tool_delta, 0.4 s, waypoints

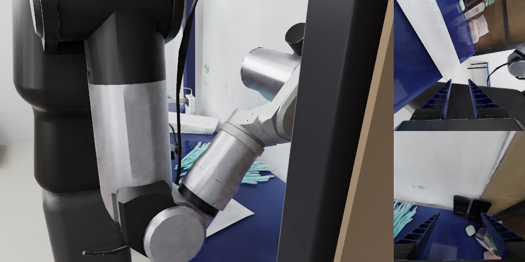R 306 296 577, 66 60 45, 56 -1 -83, 103. L -95 456 646, 53 43 -74, -2 -86 -51, 44. Camera 515, 0 39 92, 100 0 0

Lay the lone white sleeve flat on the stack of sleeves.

L473481473491494466499
